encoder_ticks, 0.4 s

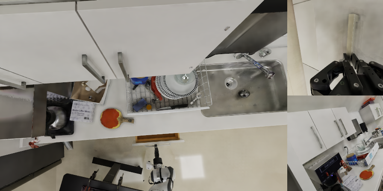R joints -57 87 5 -81 100 131 -79, 470 -341 -277, 80 24 -55, 53 15 83, 17. Camera 670 -182 1167, 16 3 -99, 19 -98 1
1399,3033,2109,1123,3182,3542,1147,17

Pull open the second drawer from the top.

1347,2996,2056,1043,3168,3502,1105,0
